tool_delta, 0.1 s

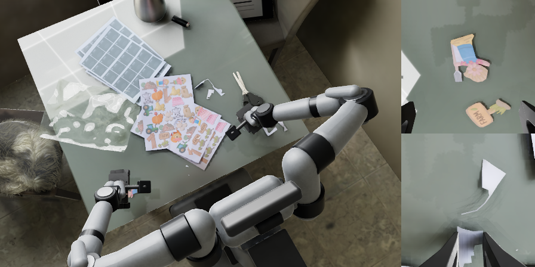R 185 1373 374, 0 100 1, -63 -1 77, 20. L -275 1335 118, 0 100 1, 5 1 -100, 86. Camera 1391, 0 97 24, 100 0 0

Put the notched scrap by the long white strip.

R497499484501500501491 L500500500500500500501
